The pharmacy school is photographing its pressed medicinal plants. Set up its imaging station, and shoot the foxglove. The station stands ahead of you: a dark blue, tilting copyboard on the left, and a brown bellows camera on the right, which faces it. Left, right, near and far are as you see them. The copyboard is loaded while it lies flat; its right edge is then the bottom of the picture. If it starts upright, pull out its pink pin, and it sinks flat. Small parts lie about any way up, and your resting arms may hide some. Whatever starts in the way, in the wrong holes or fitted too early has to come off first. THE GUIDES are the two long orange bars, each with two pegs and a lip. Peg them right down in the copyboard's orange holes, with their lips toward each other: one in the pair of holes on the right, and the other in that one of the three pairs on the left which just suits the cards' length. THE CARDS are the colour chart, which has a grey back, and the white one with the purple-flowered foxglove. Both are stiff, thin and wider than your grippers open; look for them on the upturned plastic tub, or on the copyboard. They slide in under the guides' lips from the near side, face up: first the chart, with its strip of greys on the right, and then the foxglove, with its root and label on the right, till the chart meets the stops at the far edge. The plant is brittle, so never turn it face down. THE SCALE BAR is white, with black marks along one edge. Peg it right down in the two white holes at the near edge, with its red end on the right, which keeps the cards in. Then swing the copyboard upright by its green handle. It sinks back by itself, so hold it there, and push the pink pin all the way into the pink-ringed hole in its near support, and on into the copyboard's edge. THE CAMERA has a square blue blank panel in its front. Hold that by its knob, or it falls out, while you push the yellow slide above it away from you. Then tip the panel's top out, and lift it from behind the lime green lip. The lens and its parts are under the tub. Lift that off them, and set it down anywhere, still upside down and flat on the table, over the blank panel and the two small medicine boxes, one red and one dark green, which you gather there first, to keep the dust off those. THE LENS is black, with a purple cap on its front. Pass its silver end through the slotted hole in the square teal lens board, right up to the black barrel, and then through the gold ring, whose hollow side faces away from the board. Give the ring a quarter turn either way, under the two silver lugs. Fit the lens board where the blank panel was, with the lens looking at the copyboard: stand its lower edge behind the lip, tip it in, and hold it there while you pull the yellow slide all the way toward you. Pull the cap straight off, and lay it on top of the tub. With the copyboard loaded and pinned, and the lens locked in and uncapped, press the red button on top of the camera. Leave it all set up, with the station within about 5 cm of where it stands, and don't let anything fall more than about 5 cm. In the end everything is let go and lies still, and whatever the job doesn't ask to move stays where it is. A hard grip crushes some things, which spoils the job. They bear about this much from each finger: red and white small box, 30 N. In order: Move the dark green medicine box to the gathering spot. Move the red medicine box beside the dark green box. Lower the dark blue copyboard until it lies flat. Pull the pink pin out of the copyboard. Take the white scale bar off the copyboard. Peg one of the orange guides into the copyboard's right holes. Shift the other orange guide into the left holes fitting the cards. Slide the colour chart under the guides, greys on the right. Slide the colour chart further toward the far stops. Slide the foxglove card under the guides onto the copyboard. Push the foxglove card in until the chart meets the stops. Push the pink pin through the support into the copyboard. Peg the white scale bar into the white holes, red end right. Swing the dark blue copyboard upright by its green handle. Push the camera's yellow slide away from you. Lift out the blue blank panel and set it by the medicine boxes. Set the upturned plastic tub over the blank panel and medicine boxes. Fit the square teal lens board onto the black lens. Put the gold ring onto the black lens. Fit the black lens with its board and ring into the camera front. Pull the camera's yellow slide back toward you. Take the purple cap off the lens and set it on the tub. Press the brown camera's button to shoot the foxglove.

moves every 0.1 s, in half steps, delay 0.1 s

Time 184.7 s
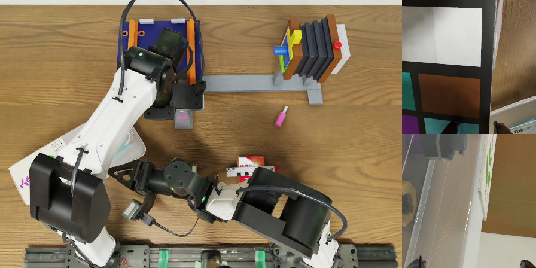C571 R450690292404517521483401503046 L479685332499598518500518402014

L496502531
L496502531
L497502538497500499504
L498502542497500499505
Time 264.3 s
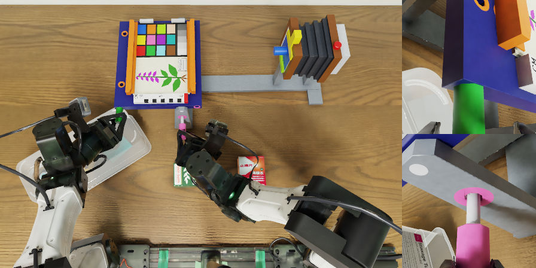C571 R491697319458541581570571501016 L453687327544546577572430500034

hold
hold
hold
L502500499500502500475
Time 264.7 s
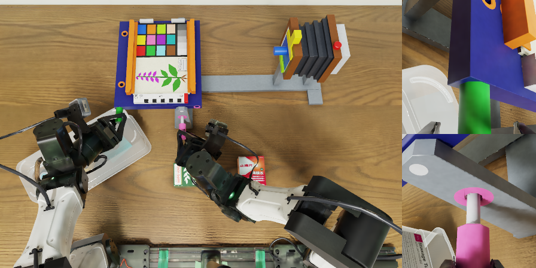C571 R491697319458541581570571501016 L452688327544546577571430502034

L502500499500502500475
L502500499500502500488
L502500499500502500493
L502500499500502500493
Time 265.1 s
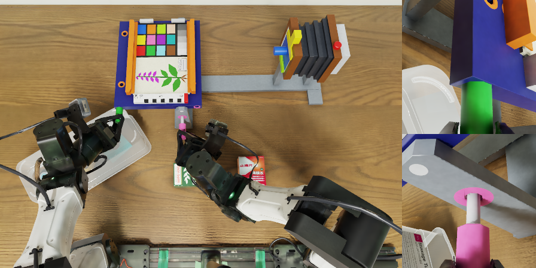C571 R491697319458541581570571501016 L452688327543547577571430502016

L502500499500502500493
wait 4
L501482506505502502490
L498466513511502503490
L499448514513502511490
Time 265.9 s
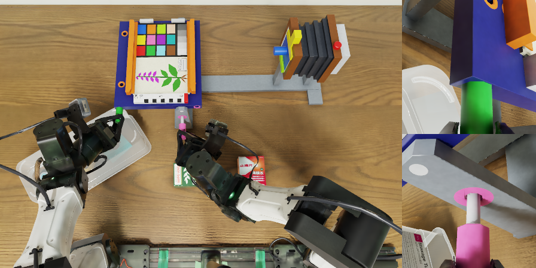C571 R491697319458541581570571501016 L452688327543547577571430502016

L499432514515502519490
L502422512514500531490
L503420510513498536490
L509418509511498542490
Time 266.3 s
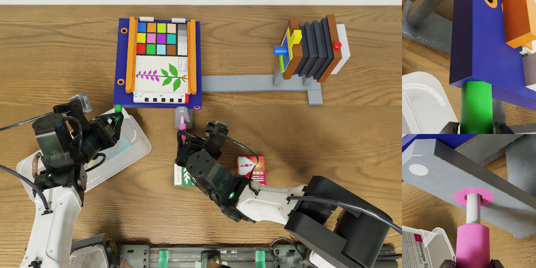C571 R491697319458541581570571501016 L453684327539552576578438502016

L513420507508498545490
L518430504506498549490
L521442500504498550490
L525442500504498550490
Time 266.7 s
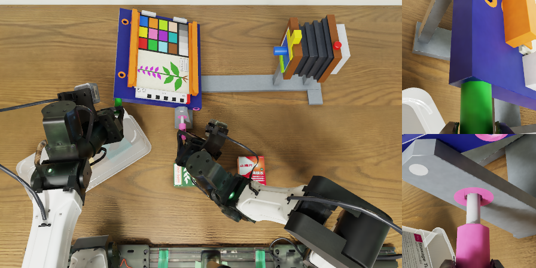C571 R491697319458541581570571501016 L455675327525560576591460502016

L530442500504498550490
L534444500504498550490
L535448502504498550490
L539450502502498551490
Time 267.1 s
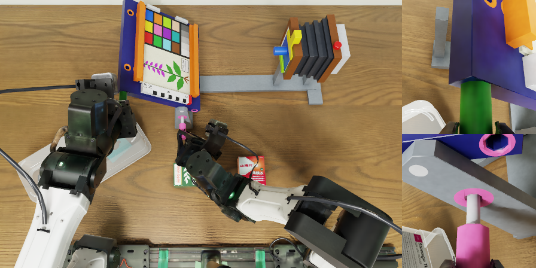C571 R492697319458541581570571501016 L459665327508565576599486502016

L541452501502498551490
L546456501502498551490
L548460501501500549490
L551464502503500548490
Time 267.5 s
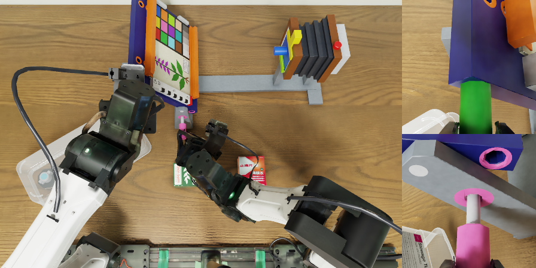C571 R492697319458541581570571501016 L467658327490564576599514501016

L554466503503500548490
L556472502502500551490
L558474503504500550490
L557480501503500548490
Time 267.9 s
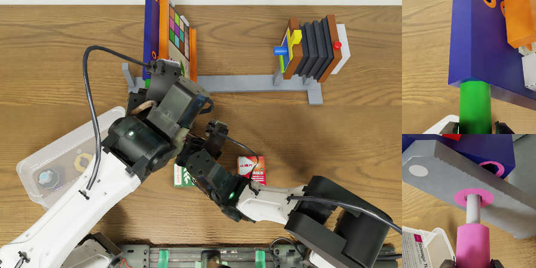C571 R492697319458541581570571501016 L476652327473559576591540501016

L551484502502500542490
L542488502503500535490
L535492502503502528490
L530496502503502523490
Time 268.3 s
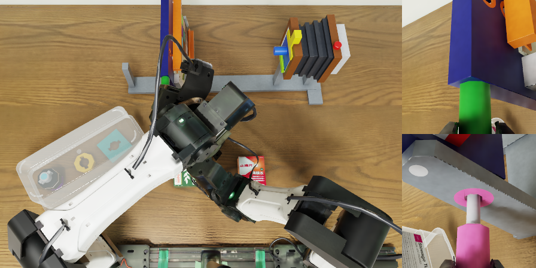C571 R492697319458541581570571501016 L484650327461552576580559501016

L528498501502502521490
L523498501502502517490
L522500502502500517490
L521500500502500517490
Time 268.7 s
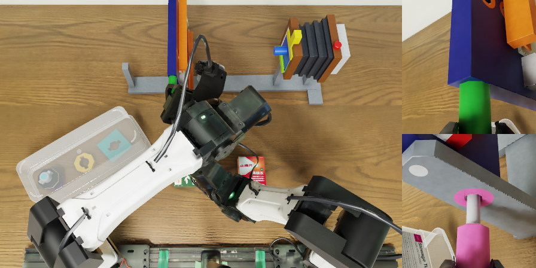C571 R492697319458541581570571501016 L487650327456548576575567501016

L523500501502500517490
L519500501501500515490
L512502501501500511490
L507502501501502506490
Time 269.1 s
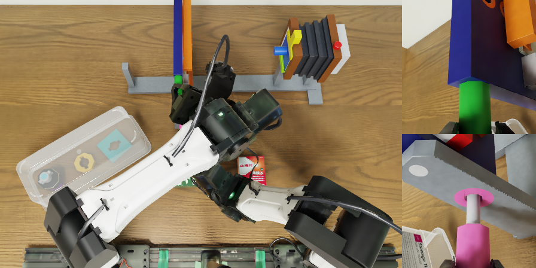C571 R492697319458541581570571501016 L490650327453545576570571501016

L507502501501502506490
L507502501501502506490
L507502501501502506490
L507502501501502506490
L507502501501502506490
L507502501501502506490
R499500507 L507502501501502506490
R500498516 L507502501501502506490
R500498516 L507502501501502506490
R500498518503502501490 L507502501501502506490
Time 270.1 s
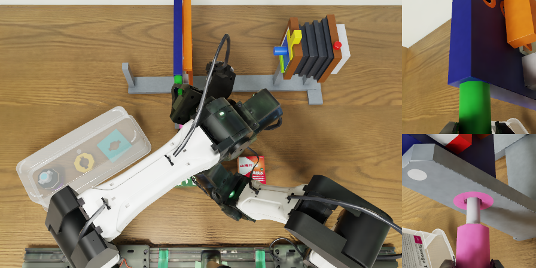C571 R492697320458541581570571500016 L490650327452545575570572501016

R500500518 L507502501501502506490
R500498521 L507502501501502506490
R501496522 L507502501501502506490
R503496523 L507502501
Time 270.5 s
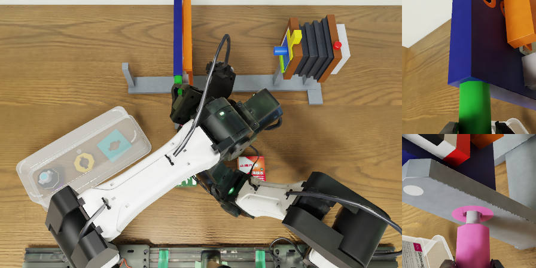C571 R492697322458541581569572500016 L490650327452545575570572501016

R501496522 L507502501501502506490
R502496517 L507502501501502506490
R502496512 L507502501
R501496511 L507502501
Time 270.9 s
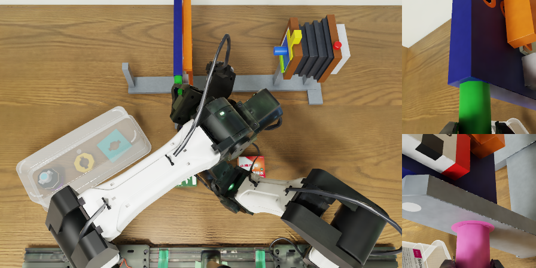C571 R492697324457541581569572500016 L490650327452545575570572501016

R501496511 L507502501
R501496511 L507502501
R501496511 L507502501
R501496511 L507502501
